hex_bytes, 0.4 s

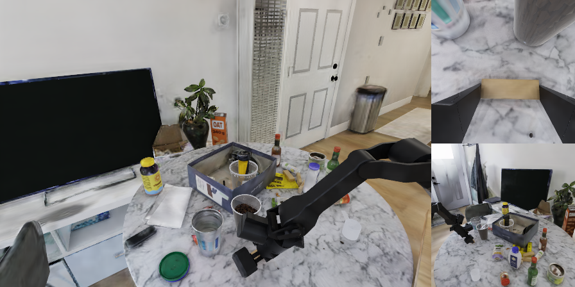R 97 587 422, -24 89 39, 85 0 52, 70. Camera 604, -2 44 90, 100 5 0

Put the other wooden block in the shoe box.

8228117A57F480081BA6C
